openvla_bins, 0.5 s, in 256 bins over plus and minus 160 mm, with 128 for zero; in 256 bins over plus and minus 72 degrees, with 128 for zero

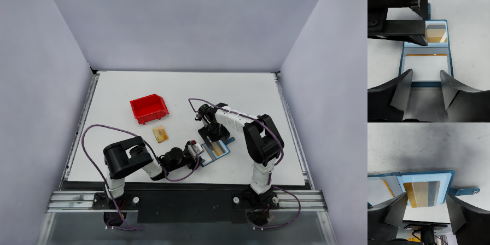R 168 108 1016, 10 49 87, 87 -46 16, 70. L 81 159 981, 84 -24 50, 48 75 -45, 50. Camera 946, 0 -51 -86

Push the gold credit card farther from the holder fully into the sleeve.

128 128 128 128 128 128 188 128 128 128 128 128 128 135
